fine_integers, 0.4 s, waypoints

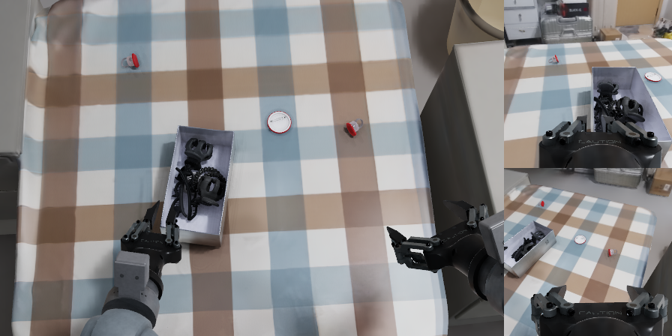R 410 -255 233, 62 26 -74, 38 -93 0, 89. L 502 108 61, 84 -15 -53, -17 -98 0, 23. Camera 110 -14 1171, 38 -2 -93, -5 -100 0
40973,-25493,23263,-27538,-5380,-10649,8891,50156,10806,6098,26676,-2380,14802,2251

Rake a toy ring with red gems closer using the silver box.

40974,-25509,23253,-27543,-5391,-10680,9013,50129,10805,5540,26678,-2294,14761,0
